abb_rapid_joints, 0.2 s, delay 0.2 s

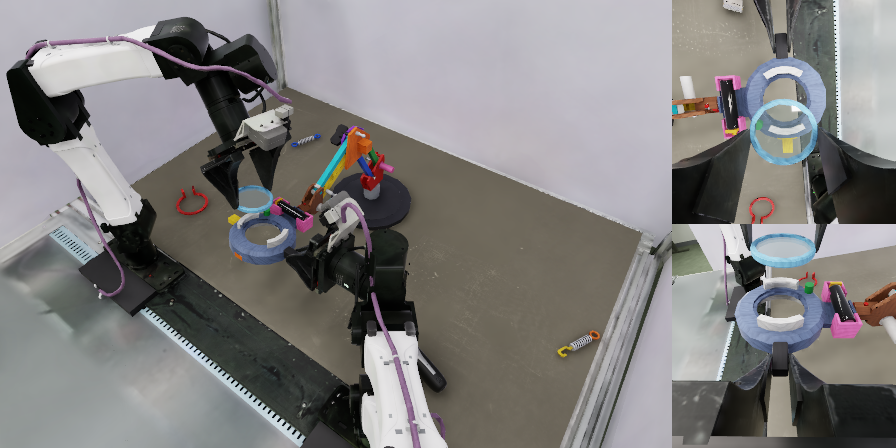R joints 37 37 13 19 -50 5, 106 -58 194, 3 100 -6, 99 -4 -16, 16. L joints -50 80 89 -74 31 33, 124 47 266, -17 -62 -77, -98 7 16, 69. Camera -230 -399 776, 54 42 -73, 60 -80 -1
T_ROB_R: MoveAbsJ [37.1,37.1,13.5,19.1,-50.5,4.6], vmax, fine, tool0;
T_ROB_R: g_MoveTo 16.1;
T_ROB_L: MoveAbsJ [-50.2,80.0,89.2,-73.7,31.3,33.2], vmax, fine, tool0;
T_ROB_L: g_MoveTo 69.0;

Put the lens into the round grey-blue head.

T_ROB_R: g_MoveTo 0.0;
T_ROB_L: MoveAbsJ [-54.5,79.0,84.8,-64.9,28.4,26.1], vmax, fine, tool0;
T_ROB_L: g_MoveTo 27.8;
